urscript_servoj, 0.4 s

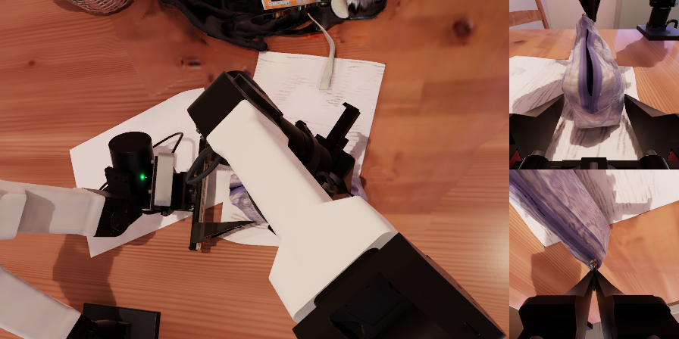R joints 44 117 95 -81 4 -15, 238 -80 100, -14 -21 -97, 85 -53 -1, 2. L joints -14 113 27 37 68 44, 235 78 33, 0 -96 -28, -100 0 0, 74. Camera 150 -250 744, 16 41 -90, 7 -91 -40
servoj([0.7706, 2.0506, 1.6592, -1.4223, 0.0691, -0.2598]) # right
rq_move(248) # right
servoj([-0.2476, 1.9707, 0.4787, 0.6438, 1.1854, 0.7651]) # left
rq_move(42) # left

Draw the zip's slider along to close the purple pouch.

servoj([0.7705, 2.0506, 1.6594, -1.4220, 0.0661, -0.2596]) # right
rq_move(255) # right
servoj([-0.2392, 1.9946, 0.4628, 0.7048, 1.2026, 0.7417]) # left
rq_move(162) # left
